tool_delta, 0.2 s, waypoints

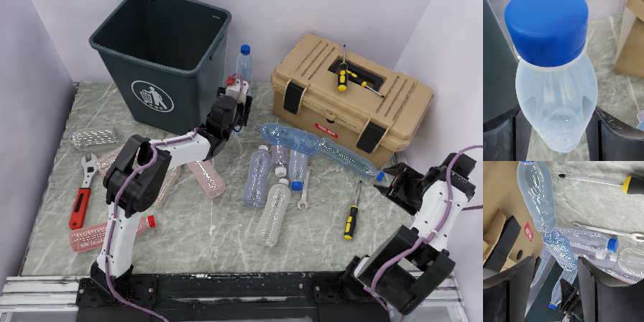R 409 806 433, -8 86 50, -53 39 -75, 47. L 10 821 704, 27 23 93, 95 6 -29, 50. Camera 957, 2 85 52, 100 -3 0

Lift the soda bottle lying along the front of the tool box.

R543482523511521497501 L522513537492508495459
